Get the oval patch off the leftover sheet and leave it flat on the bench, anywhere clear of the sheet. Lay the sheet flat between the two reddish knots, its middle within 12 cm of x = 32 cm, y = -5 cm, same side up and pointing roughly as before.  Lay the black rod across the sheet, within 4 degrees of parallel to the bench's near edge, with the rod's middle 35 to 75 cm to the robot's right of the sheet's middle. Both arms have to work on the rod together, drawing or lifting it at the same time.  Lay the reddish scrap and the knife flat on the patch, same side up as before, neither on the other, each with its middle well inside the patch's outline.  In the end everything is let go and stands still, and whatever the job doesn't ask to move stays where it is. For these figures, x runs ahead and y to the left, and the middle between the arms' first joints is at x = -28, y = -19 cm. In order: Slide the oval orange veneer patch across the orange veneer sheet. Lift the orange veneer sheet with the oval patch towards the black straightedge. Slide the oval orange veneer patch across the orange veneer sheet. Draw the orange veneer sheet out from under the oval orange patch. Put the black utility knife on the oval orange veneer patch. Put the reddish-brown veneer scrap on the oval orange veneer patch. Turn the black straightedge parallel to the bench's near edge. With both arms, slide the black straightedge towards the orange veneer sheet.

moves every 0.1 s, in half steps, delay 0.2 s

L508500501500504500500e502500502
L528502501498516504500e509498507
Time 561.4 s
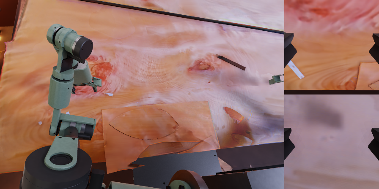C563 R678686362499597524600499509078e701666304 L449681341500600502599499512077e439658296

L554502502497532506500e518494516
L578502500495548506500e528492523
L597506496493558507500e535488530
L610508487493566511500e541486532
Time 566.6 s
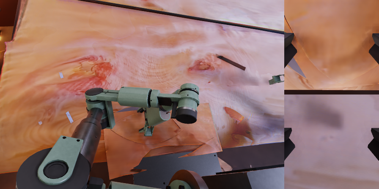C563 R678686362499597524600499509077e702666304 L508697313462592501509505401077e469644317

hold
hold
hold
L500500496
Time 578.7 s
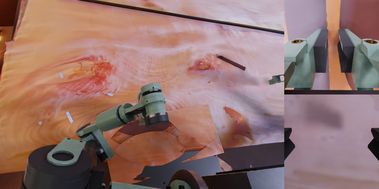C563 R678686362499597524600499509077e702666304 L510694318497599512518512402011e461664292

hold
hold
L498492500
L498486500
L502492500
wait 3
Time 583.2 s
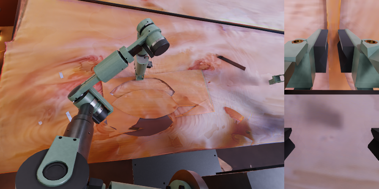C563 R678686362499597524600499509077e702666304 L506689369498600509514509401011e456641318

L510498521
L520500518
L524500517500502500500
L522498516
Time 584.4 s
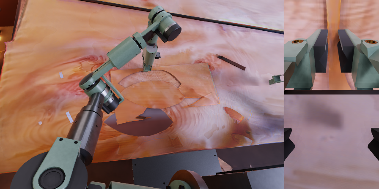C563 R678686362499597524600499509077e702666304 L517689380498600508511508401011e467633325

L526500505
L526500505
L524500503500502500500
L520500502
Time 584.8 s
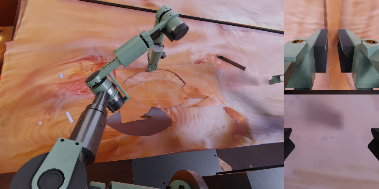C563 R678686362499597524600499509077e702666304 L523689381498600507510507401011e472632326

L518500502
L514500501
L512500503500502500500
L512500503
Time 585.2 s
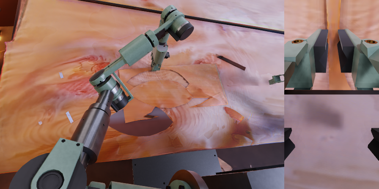C563 R678686362499597524600499509077e702666304 L527689382498600507510507401011e475631326

L512500501
L510500501
L510500501
L510500501
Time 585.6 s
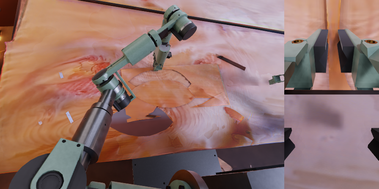C563 R678686362499597524600499509077e702666304 L529689382498600507509507401011e477630327

L508500501e497486508
L508500501498502500500e495486508
L506498503
L506500503
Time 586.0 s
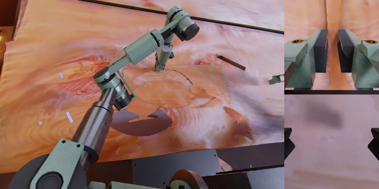C563 R678686362499597524600499509077e702666304 L531689382498600507508507401011e478628327

L506500501
L506500501
L504500500
L504500500
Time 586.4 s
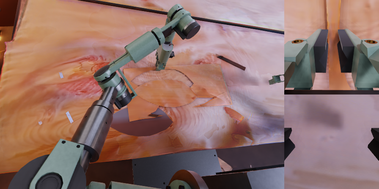C563 R678686362499597524600499509077e702666304 L532689383498600506508507401011e479627328

L506500501
L506500501e493490505
L504500500e491488507
L504500502
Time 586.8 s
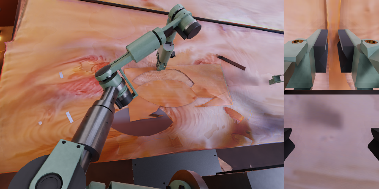C563 R678686362499597524600499509077e702666304 L533689383498600506508506401011e479627328

L504500500
L504500500
hold
hold
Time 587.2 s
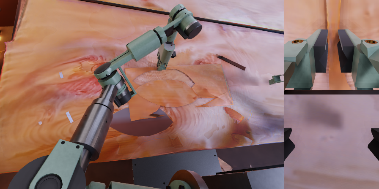C563 R678686362499597524600499509077e702666304 L534689383498600506508507401011e479625329

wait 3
L502504500
L502506500
L500504500500502500517
L500502500500502500517
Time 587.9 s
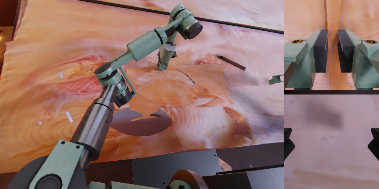C563 R678686362499597524600499509077e702666304 L534689383498600506508507401011e479625329

L500500500500500500513
hold
hold
hold
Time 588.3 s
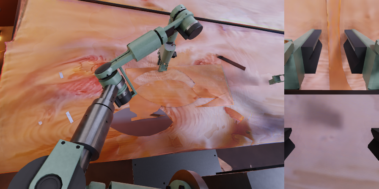C563 R678686362499597524600499509077e702666304 L535689383498600507507507400026e479625329

hold
L500498498500500500509
L500498498500500500509
L497496490500500500519
L496496481500500502515
L494500477498502504521
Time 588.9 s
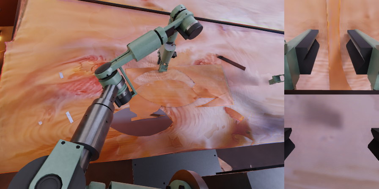C563 R678686362499597524600499509077e702666304 L535689383498600507507507400035e479625329

L493502473498504504514e490498501
L493502473498502504509e488500501
L491502475497502506500
L491502473497502506500
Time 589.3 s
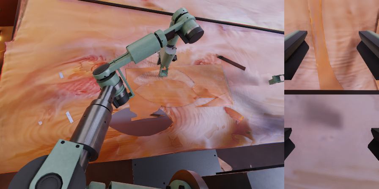C563 R678686362499597524600499509077e702666304 L534689378496600505505506400056e478626329

L491502473498502504500
L493502475498502504500
L493504475498502504512
L493504473498504504512
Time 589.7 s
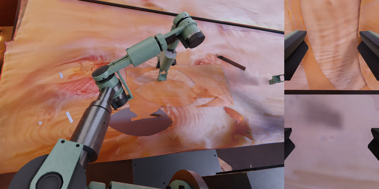C563 R678686362499597524600499509077e702666304 L532689373493600504504504400057e477627328

L493502473497502506509
L492502477497502506500
L492502479e490498501
L494502481500502502500e490498501
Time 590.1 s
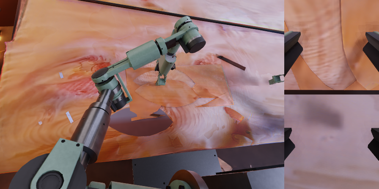C563 R678686362499597524600499509077e702666304 L530690367489599502502502400067e476629327

L494502485500502504500
L495502485
L495500485498500502500
L497500488
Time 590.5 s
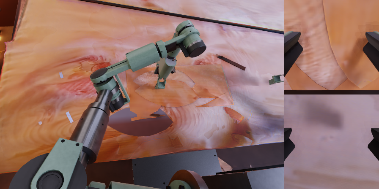C563 R678686362499597524600499509077e702666304 L529691363487599501500501400067e475629327

L497500490500502502508
L497502490500502502508
L497502490498500502507
L497500492
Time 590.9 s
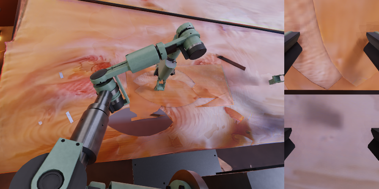C563 R678686362499597524600499509077e702666304 L528691361486599501499501400070e475630326

L499500492
L499500492500502502500
L497500494
L499500494
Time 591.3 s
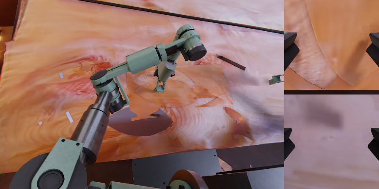C563 R678686362499597524600499509077e702666304 L528691359485599500499500400073e475631326

L499500494
L498500496e493492505
L498500496e495490506
L496500496
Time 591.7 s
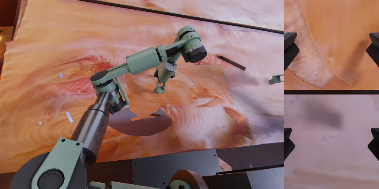C563 R678686362499597524600499509077e702666304 L528691357484599500498499400073e475631326

L498500496500500502500
L499500494
L499500494
L498500496498502502500
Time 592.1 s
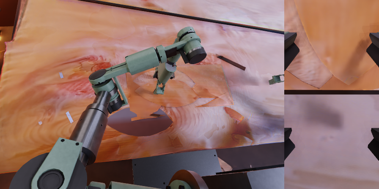C563 R678686362499597524600499509077e702666304 L527691357484599500499500400073e474630326

L496500496
L499500494
hold
hold
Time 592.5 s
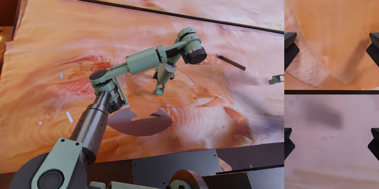C563 R678686362499597524600499509077e702666304 L527692356483598499498499400073e474631326

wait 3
L497510506502494502500
L495520510502490502500
L502514496
L510504485
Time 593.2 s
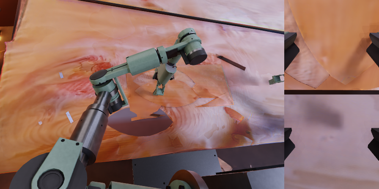C563 R678686362499597524600499509077e702666304 L526693356482598499500499400073e475631326

L510502481
L508502483
L508502485
L508502485
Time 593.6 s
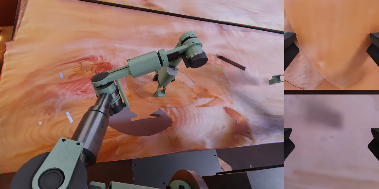C563 R678686362499597524600499509077e702666304 L528694354482598499503500400074e476632325

L507502489
L505502490
L505502488e498494504
L505500488e497492506
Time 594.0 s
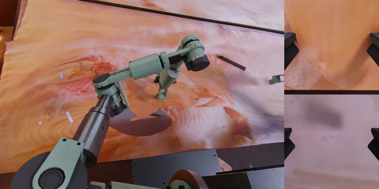C563 R678686362499597524600499509077e702666304 L529694352481598499503500400074e476633325

L505500490
L505502492
L505502492
L505500492
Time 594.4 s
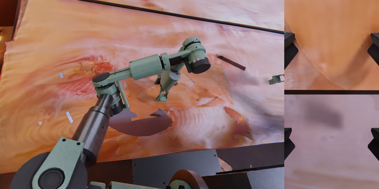C563 R678686362499597524600499509077e702666304 L530694350481598499503500400075e476633325

L503500492
L503500494
L502500496
L502502496
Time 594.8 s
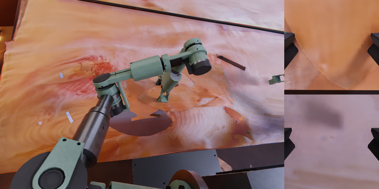C563 R678686362499597524600499509077e702666304 L531694348482598499503500400075e477633325

L503502494e497492506
L503500494e495490506
L503500494
L502500496
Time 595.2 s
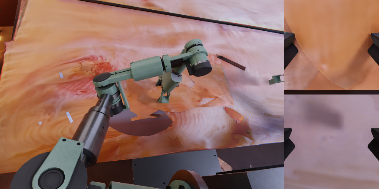C563 R678686362499597524600499509077e702666304 L531694348481598499503500400075e477633325

L502500496
L503500494
L503500494
L503502494
